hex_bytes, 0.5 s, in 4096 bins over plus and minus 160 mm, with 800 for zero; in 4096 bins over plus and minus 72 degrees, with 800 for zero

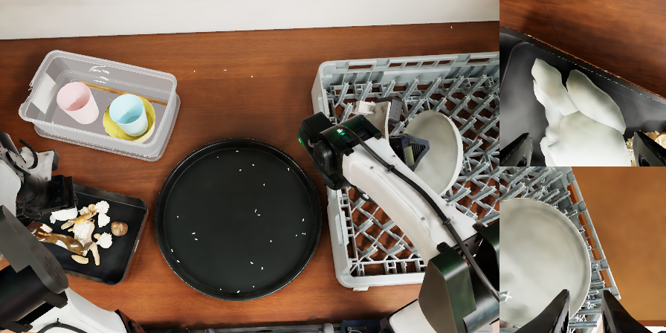R 295 672 297, 87 31 37, 44 -83 -34, 22. L -417 864 247, 0 100 7, 98 -1 21, 67. Camera 902, 0 93 36, 100 0 0

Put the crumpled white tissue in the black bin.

800800800800800800C5E80D7FB7F780080080049C
